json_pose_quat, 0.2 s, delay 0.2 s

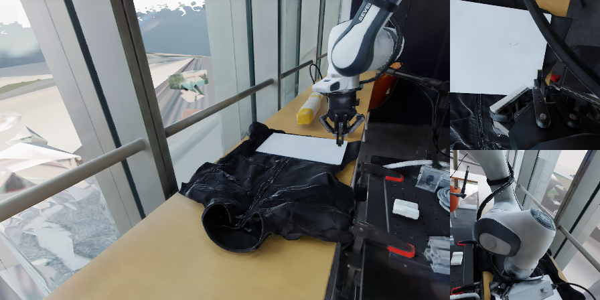R 438 -190 78, -8 2 -100, -99 -14 7, 10. Camera 347 563 407, 55 -72 -44, -82 -56 -10
{"arm": {"position": [0.438, -0.190, 0.078], "rotation": [0.019, 0.755, -0.655, -0.034], "gripper": 0.010}}

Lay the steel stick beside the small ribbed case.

{"arm": {"position": [0.381, -0.146, 0.102], "rotation": [0.040, 0.738, -0.673, -0.041], "gripper": 0.000}}
